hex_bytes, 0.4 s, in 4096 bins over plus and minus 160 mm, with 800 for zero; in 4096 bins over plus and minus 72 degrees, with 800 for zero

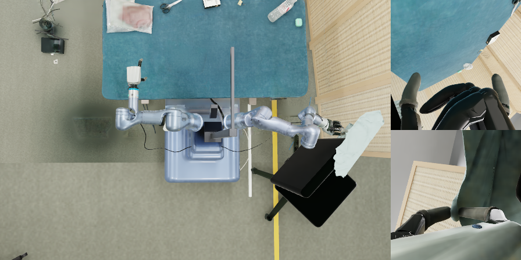R 946 1579 61, 80 -50 -33, 44 87 -23, 8, tips 0 100 110, -14 113 139, -27 84 109, -35 83 78, -49 86 64. L -218 1734 442, 67 57 48, -18 -50 85, 98, tips 30 66 140, 39 151 145, 49 71 98, 49 79 70, 61 81 55. Camera 1939, 6 100 4, 100 -6 0

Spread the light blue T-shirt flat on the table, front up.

30060A79279871C887FFF800800800800800800800800800800800800800800800800800800800800800000800800800800800800800800800800800800800800800
